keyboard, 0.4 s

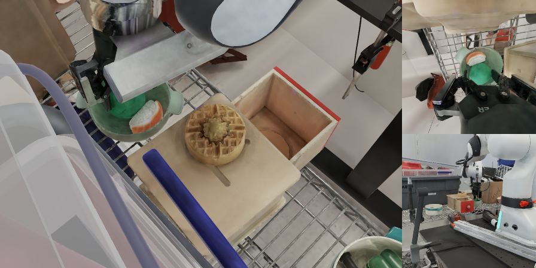R -109 516 326, -11 99 -3, -81 -11 -57, 71. Camera 569, -1 89 45, 100 1 0

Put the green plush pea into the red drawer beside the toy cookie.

> a1 f8 s1
